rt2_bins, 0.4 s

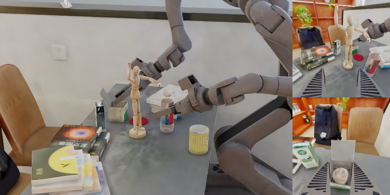R 588 -7 103, 77 1 -64, 1 -100 0, 68. L 373 315 185, 66 -56 -50, -64 -77 1, 99. Camera 363 1788 845, 5 -92 -38, -100 -5 0

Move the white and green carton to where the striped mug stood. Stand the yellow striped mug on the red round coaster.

0 128 128 127 128 128 128 112 128 128 128 128 128 128 43
